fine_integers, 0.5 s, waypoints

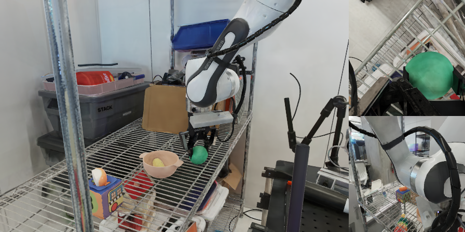R 605 -203 34, -2 -2 -100, 70 71 -3, 57. Camera 305 617 469, 41 -85 -31, -90 -44 0
60462,-20254,3425,-11942,-28992,453,5674

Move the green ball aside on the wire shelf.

61070,-20211,2965,-11715,-29092,7,8810
